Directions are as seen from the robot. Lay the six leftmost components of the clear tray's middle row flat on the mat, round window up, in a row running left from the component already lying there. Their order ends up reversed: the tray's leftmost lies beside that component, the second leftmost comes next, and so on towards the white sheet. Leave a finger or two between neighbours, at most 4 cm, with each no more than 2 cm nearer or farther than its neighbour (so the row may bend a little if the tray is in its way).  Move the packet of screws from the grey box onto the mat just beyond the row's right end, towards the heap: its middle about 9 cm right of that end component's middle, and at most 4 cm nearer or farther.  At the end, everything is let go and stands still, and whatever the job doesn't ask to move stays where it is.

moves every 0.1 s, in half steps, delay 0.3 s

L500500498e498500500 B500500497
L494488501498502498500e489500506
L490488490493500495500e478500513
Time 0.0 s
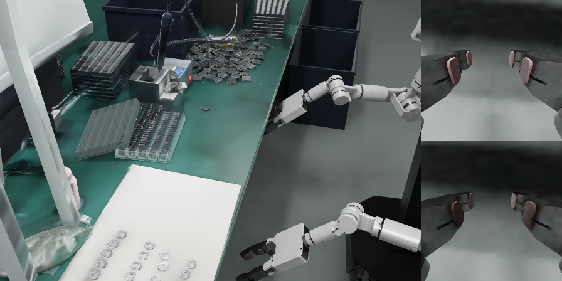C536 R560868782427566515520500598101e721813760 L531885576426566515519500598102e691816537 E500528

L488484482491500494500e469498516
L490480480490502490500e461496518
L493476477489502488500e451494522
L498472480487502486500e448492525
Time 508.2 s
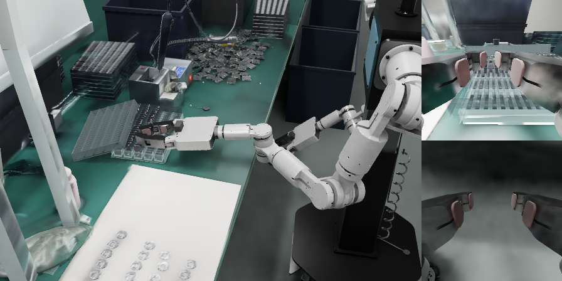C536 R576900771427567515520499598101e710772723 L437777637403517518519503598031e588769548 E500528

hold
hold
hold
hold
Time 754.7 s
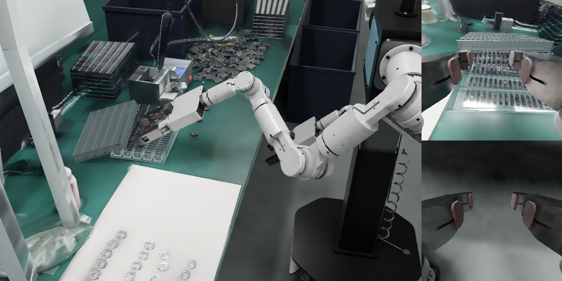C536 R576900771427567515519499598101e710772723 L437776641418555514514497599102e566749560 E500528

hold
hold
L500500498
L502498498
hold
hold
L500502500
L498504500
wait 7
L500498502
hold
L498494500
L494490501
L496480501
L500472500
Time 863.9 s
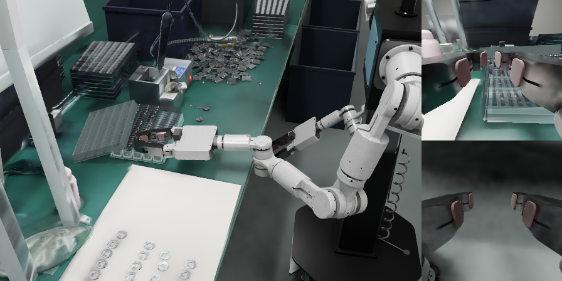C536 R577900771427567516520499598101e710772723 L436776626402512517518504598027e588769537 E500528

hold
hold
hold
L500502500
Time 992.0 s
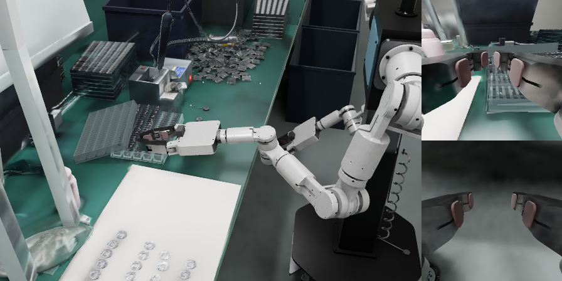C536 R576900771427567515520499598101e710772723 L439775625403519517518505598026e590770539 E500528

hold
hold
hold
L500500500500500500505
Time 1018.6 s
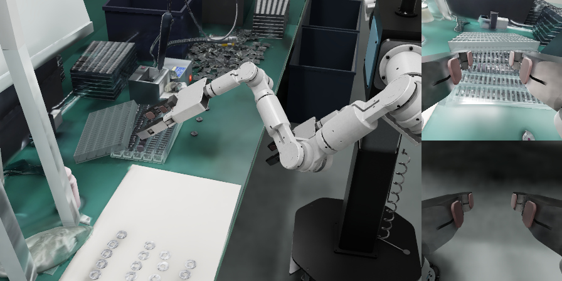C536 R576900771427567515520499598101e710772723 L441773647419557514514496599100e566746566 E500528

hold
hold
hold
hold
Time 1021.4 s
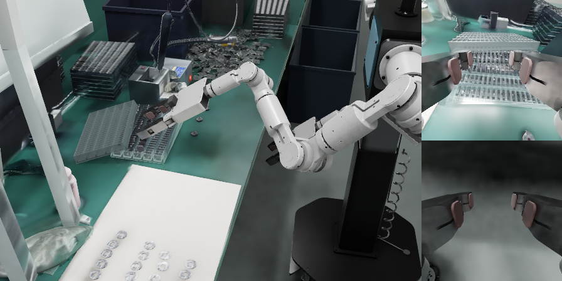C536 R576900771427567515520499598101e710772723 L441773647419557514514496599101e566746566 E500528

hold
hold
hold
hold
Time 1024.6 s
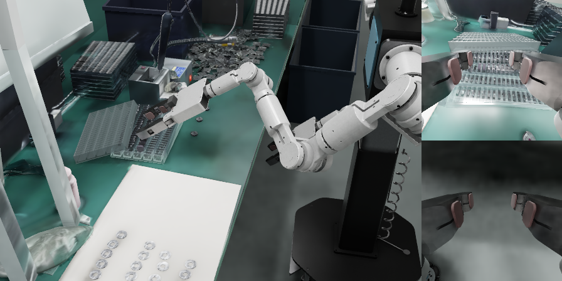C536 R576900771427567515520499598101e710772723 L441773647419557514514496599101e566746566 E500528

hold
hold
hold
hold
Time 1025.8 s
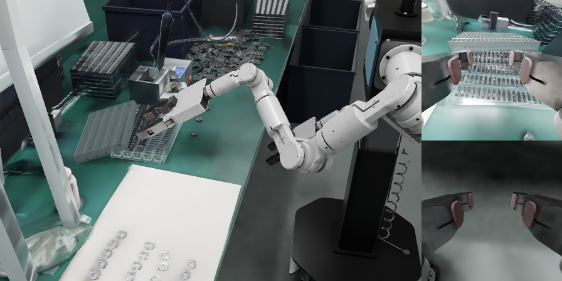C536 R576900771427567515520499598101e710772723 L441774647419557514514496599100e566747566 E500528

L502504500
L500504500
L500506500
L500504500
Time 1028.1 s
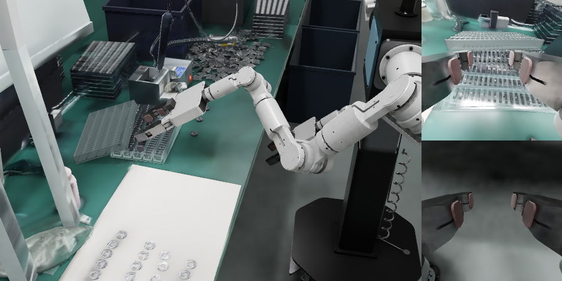C536 R576900771427567515520499598101e710772723 L439776647418556514515496599101e566747565 E500528

hold
L502500500
L504498499
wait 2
L498502500
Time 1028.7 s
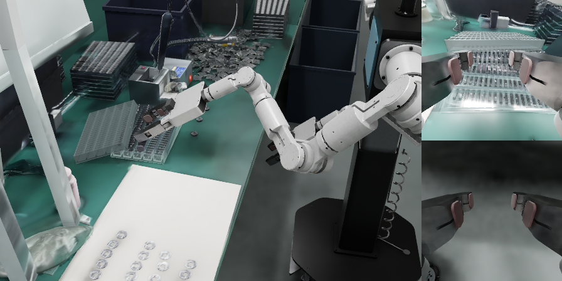C536 R576900771427567515520499598101e710772723 L439776647418556514514496599101e566747565 E500528

L496502501
hold
hold
hold
L502500500
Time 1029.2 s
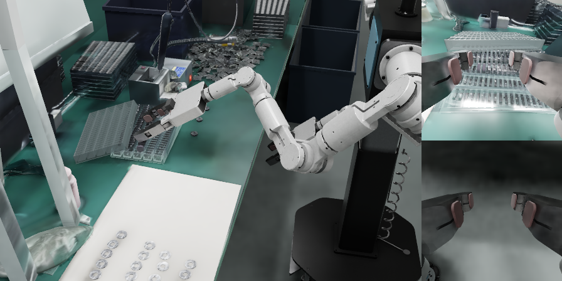C536 R576900771427567515520499598101e710772723 L439776647418556514514496599101e566747565 E500528

L504498499
L504498499
hold
L498500500
L496502501
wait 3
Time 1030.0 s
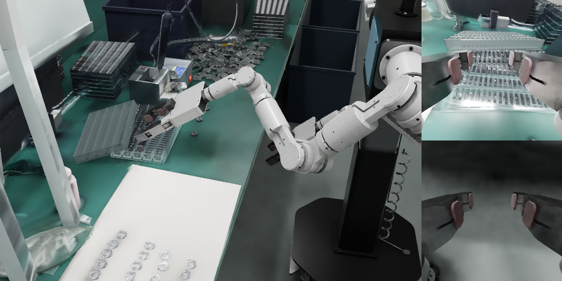C536 R576900771427567515520499598101e710772723 L439776647418556514514496599101e566747565 E500528

L502500500
L504498499
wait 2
L500502500
L498502500
L498500500
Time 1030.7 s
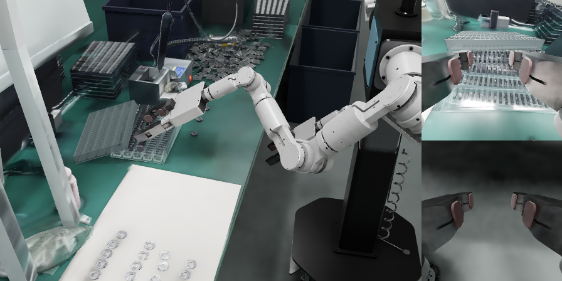C536 R576900771427567515520499598101e710772723 L439776647418556514514496599101e566747565 E500528

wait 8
L498494500
L494490501
L496482501
L500474500
L494478501
L486484503
L492492502e489486496
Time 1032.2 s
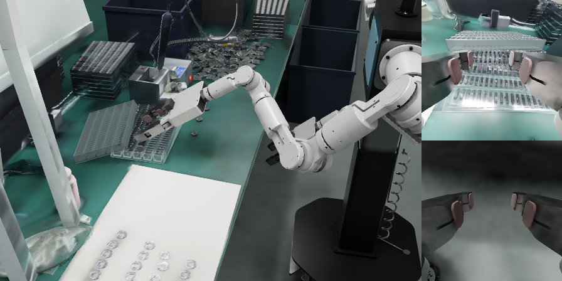C536 R576900771427567515520499598101e710772723 L439775646419557513513496599101e565746566 E500528

Le491492494
hold
hold
hold
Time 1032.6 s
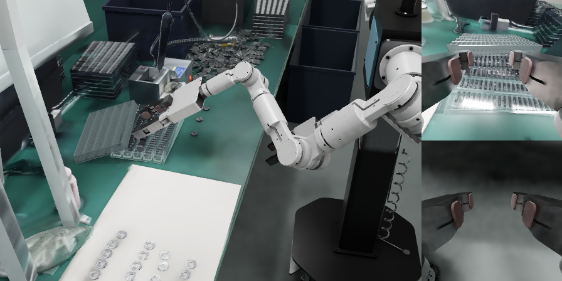C536 R576900771427567515520499598101e710772723 L437772647419557514514496599101e564744566 E500528

L502498498
L505498495
L507498495500500502500
L505498495
L504502497
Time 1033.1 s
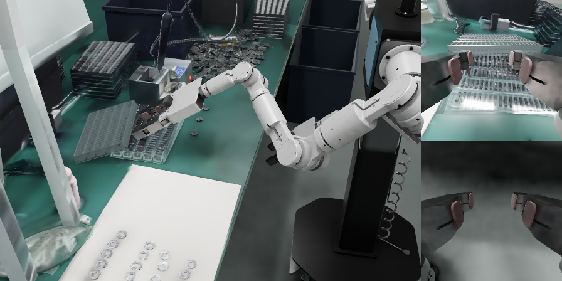C536 R576900771427567515520499598101e710772723 L438772646419556514514496599101e564744565 E500528

L504500497500500502500
L505500495501500504500
L505504495
L503504495501500504500
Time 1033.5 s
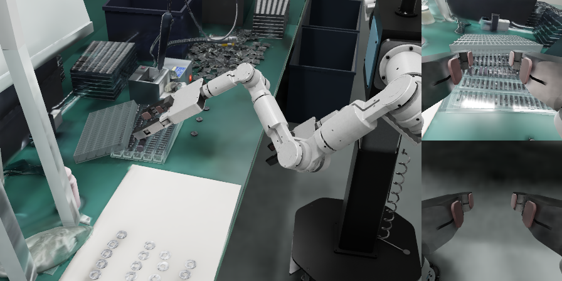C536 R576900771427567515520499598101e710772723 L438772646418555514514496599101e564746564 E500528

L503500495
L505502497
L505502497500500502500
L505502495501500504500e518520498
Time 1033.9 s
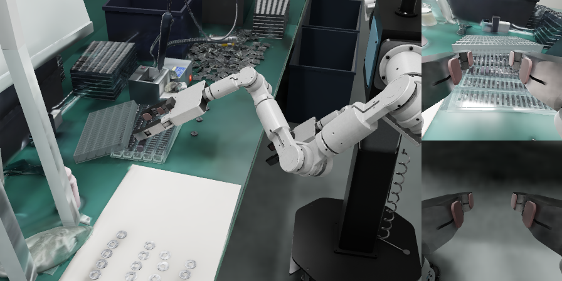C536 R576900771427567515520499598101e710772723 L439773645417553514514496599101e566748562 E500528

L505502495e518520500
L504504497
L502504500
L500504500
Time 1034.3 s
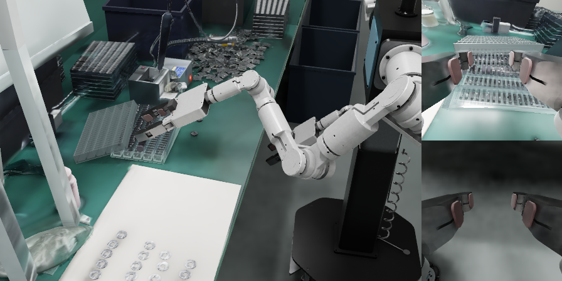C536 R576900771427567515520499598101e710772723 L440773644416552514514496599101e567750561 E500528

L500504500
hold
hold
hold
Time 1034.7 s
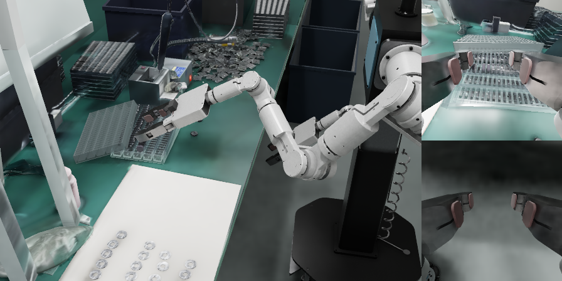C536 R576900771427567515520499598101e710772723 L440773644416552514514495599101e568751562 E500528

hold
L500502498
L500504498
L502506498
L502506498
hold
L500504498
L498504498
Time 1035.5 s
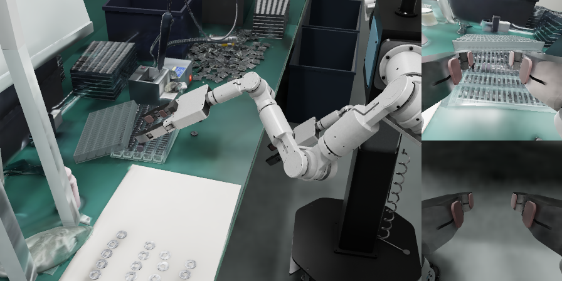C536 R576900771427567515520499598101e710772723 L440775644416552514514496599101e569751561 E500528

L498506500
L500504500e511510502
L500504498e511510502
L500506500
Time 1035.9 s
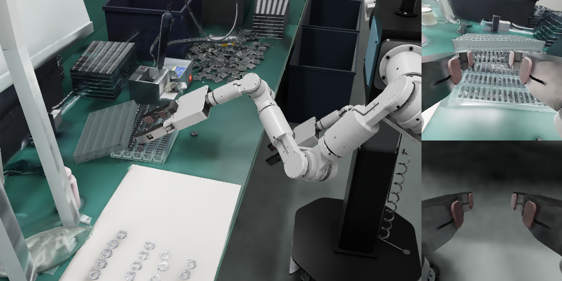C536 R576900771427567515520499598101e710772723 L440775644416551515514495599101e569752561 E500528

L500504502
L500504500
L500504500
L500504500
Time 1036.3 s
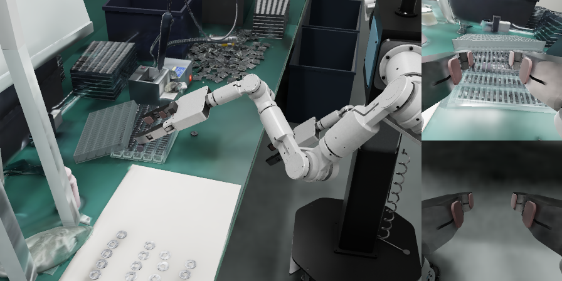C536 R576900771427567515520499598101e710772723 L440775644415551514514495599101e570753562 E500528

hold
hold
hold
hold
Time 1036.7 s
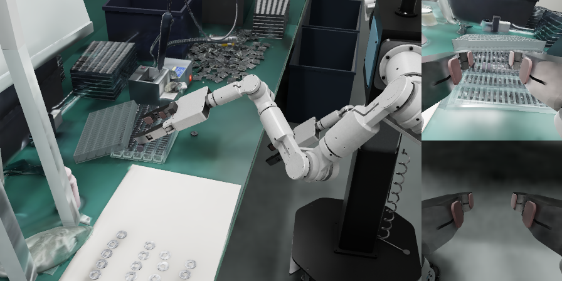C536 R576900771427567515520499598101e710772723 L440775644415551515514496599101e570753562 E500528

L498502500
hold
L498500500
L496500501
hold
L498500500
hold
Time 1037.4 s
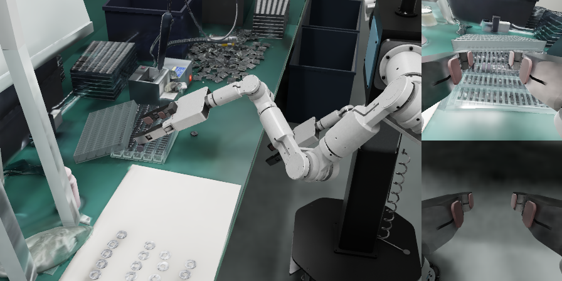C536 R576900771427567515519499598101e710772723 L439776644415551515515496599101e570753562 E500528

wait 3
L498496502
L496492503
L498490500
L500488500
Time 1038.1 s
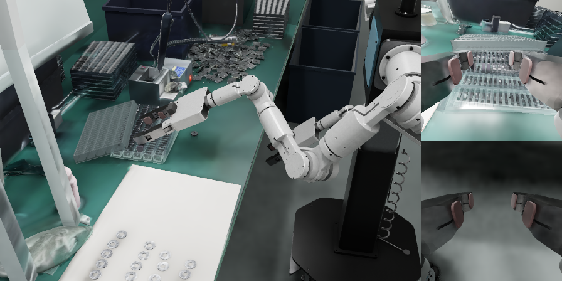C536 R576900771427567515519499598101e710772723 L439776644415551515514496599101e570752562 E500528

L498484502
L494482503500500498500
L493484507499500494500
L492484514498500492500
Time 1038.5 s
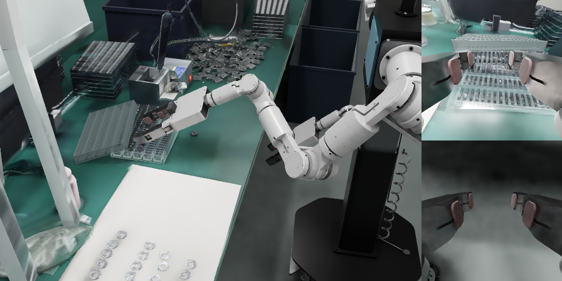C536 R576900771427567515519499598101e710772723 L439775644416552514514496599101e569751563 E500528

L494488511
L495492507e483480497
L497498505500500498500e482480493
L496498503
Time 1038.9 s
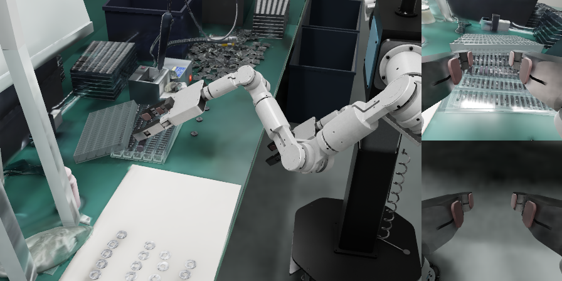C536 R576900771427567515519499598101e710772723 L438771646418555514514495599101e566747566 E500528

L496496503498500498500
hold
L498496502
hold
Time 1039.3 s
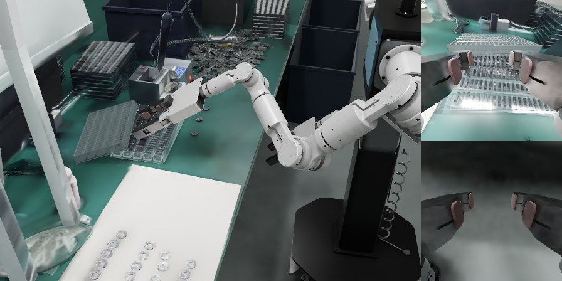C536 R576900771427567515520499598101e710772723 L437772647419557514513495599101e564744566 E500528

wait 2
L503500495500502502500
L505500493
L507502493500500502500
L505500493
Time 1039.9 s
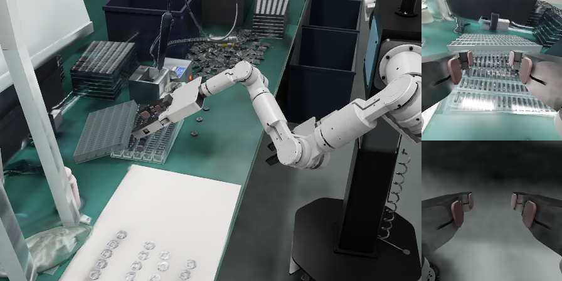C536 R576900771427567515520499598101e710772723 L437772647419557514514495599101e564744566 E500528

L505502493500500502500
L503502495
L503502495500500502500
L504500497
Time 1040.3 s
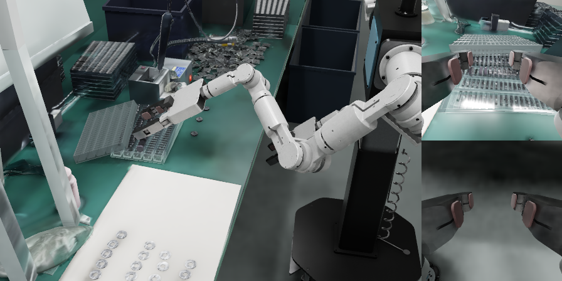C536 R576900771427567515520499598101e710772723 L438772646418555514514495599101e565746564 E500528

L504502497
L504502497500500502500
L504502497
L504504497500500502500
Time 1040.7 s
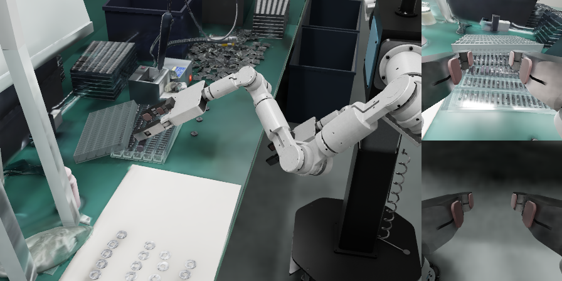C536 R576900771427567515520499598101e710772723 L439772645417554514514495599101e566748563 E500528

L504502497501500504500
L503504495
L504504497
L504502497500500502500e515516503
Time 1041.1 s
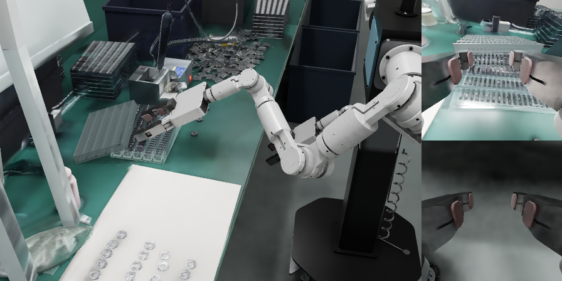C536 R576900771427567515520499598101e710772723 L440773644416552514514496599101e567750561 E500528

L504504499e515516505
L504506499
hold
hold
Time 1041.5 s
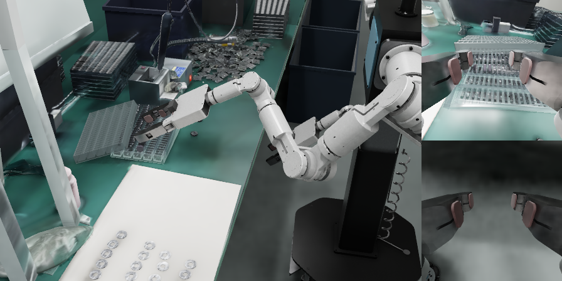C536 R576900771427567515520499598101e710772723 L440774643415551514514496599101e568751561 E500528

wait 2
L498502502
L498504502
L500502502
hold
L500502500
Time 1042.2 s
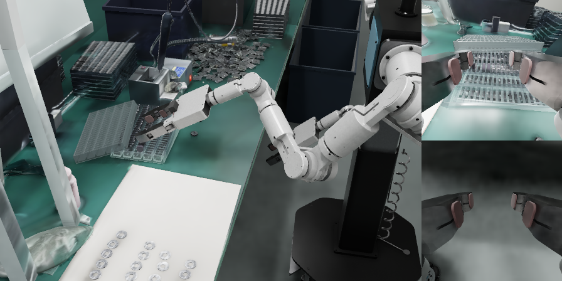C536 R576900771427567515520499598101e710772723 L440774644415551515515495599101e569752561 E500528

L500506500
L500506500
L500504500
L500504500
L500506500
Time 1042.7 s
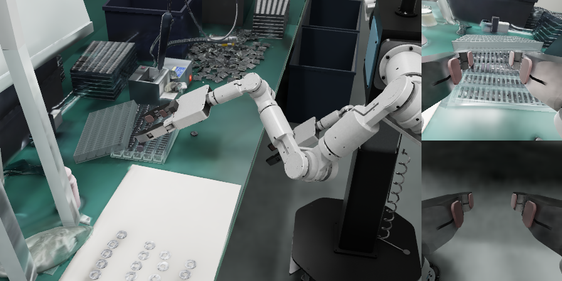C536 R576900771427567515520499598101e710772723 L441774644415551515515495599101e569752561 E500528

L500506500
hold
L500504500
L500504500
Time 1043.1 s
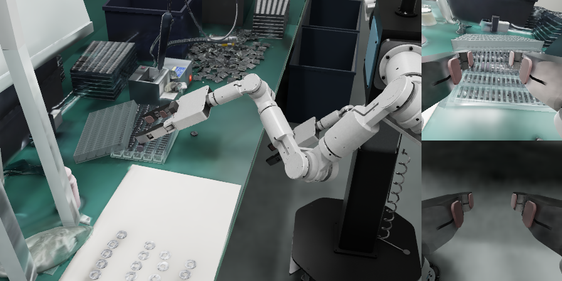C536 R576900771427567515520499598101e710772723 L440775644415551515515495599101e569752561 E500528

hold
hold
hold
hold
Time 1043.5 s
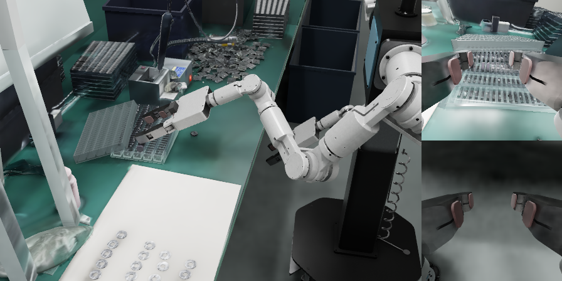C536 R576900771427567515520499598101e710772723 L440775644415551515515495599101e570753561 E500528

L498502500
L498504500
hold
L498500500
L496502501
L496502501
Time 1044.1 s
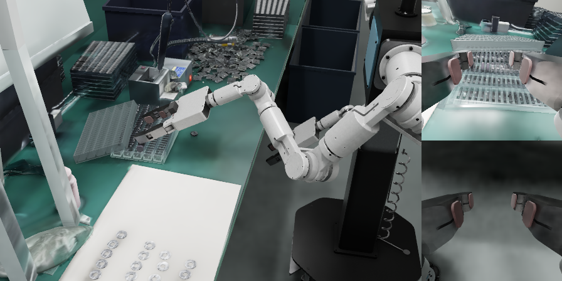C536 R576900771427567515520499598101e710772723 L440775644415550515515495599101e570753561 E500528

L496502501
hold
L498502500
L496502501
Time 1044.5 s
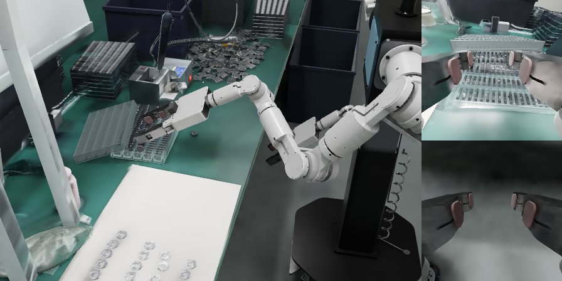C536 R576900771427567515520499598101e710772723 L439776645415550515515496599101e569752561 E500528

hold
L498500500
hold
hold
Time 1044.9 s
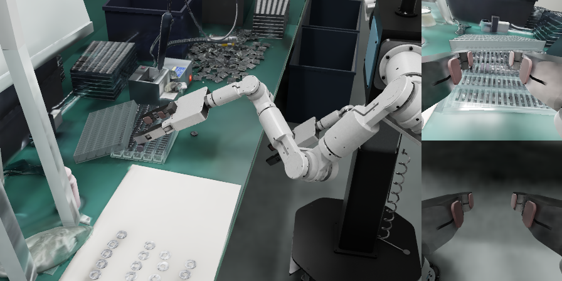C536 R576900771427567515520499598101e710772723 L439776645415550515515496599101e569752561 E500528

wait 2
L498494500
L498490498
L500486498
L502486498
L504490497
L504494499
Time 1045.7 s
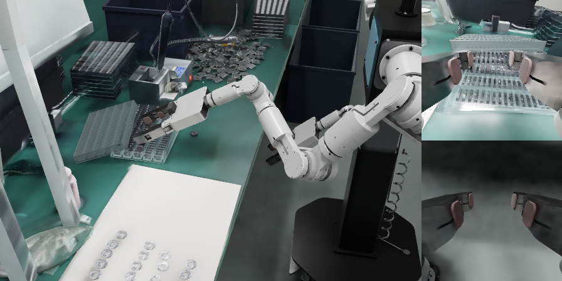C536 R576900771427567515520499598101e710772723 L439776644415551515515496599101e569752561 E500528

L504498499
L502500500
L500502502
L500504500
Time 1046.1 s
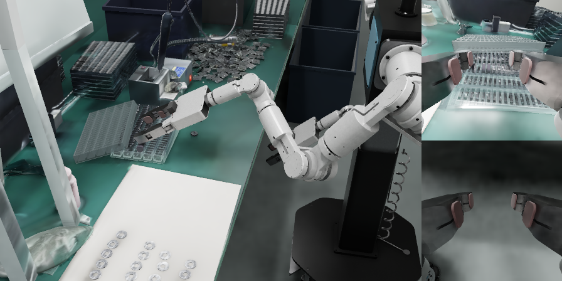C536 R576900771427567515520499598101e710772723 L440774644415551515514495599101e569752561 E500528

hold
L500504500
L500504500
L500504500
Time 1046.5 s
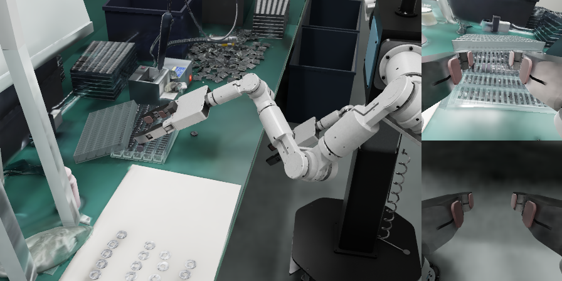C536 R576900771427567515520499598101e710772723 L440775644415551515514495599101e569752561 E500528

L500504500
L500504500
L498504500
hold
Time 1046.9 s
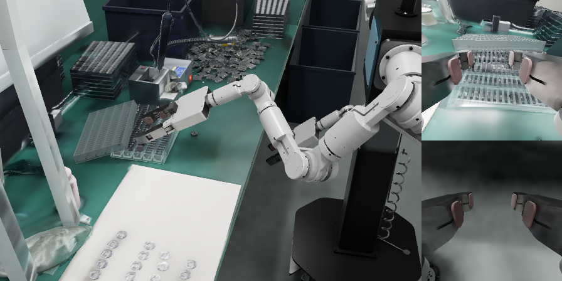C536 R576900771427567515520499598101e710772723 L440775644415551515514495599101e569752561 E500528

hold
hold
hold
hold
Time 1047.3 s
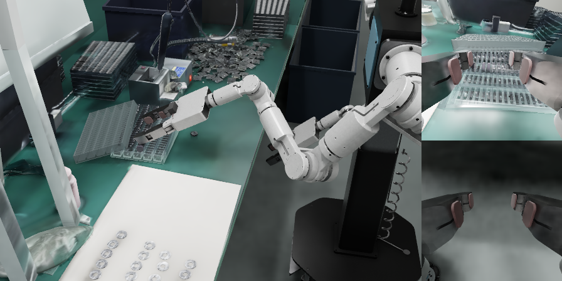C536 R576900771427567515520499598101e710772723 L440775644415551515514495599101e570753561 E500528

L500500498
hold
L498502500
hold
L498500498
L496500499
hold
L498502500
L498500500
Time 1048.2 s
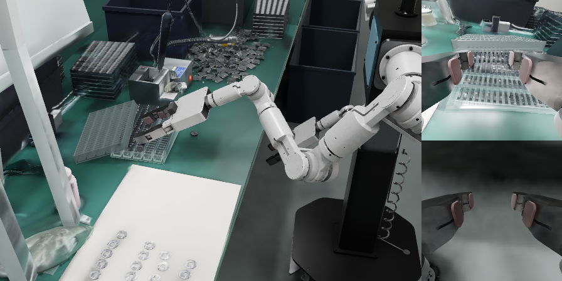C536 R576900771427567515520499598101e710772723 L439776644415551515515496599101e569752561 E500528

L498500498
hold
hold
hold
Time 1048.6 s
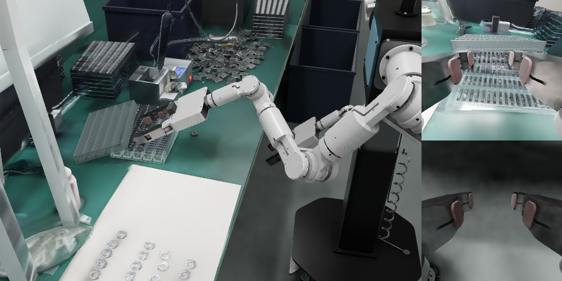C536 R576900771427567515520499598101e710772723 L439776644415551515515496599101e569752561 E500528

hold
L498500500
L496500501
hold
L496500501
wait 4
